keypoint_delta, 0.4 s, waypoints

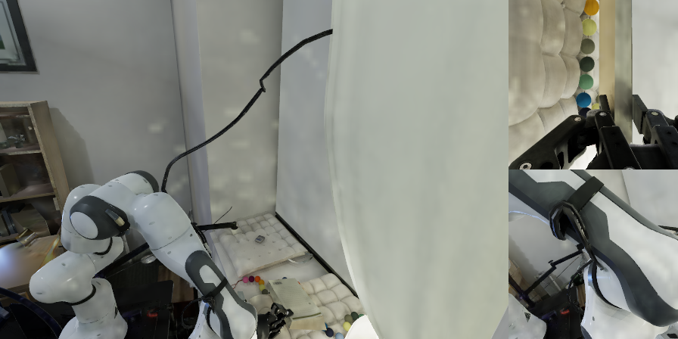R 114 747 584, 79 30 54, 25 -95 17, 25. Camera 896, 0 34 94, 100 0 0

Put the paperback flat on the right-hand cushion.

R497499501507477504494526495
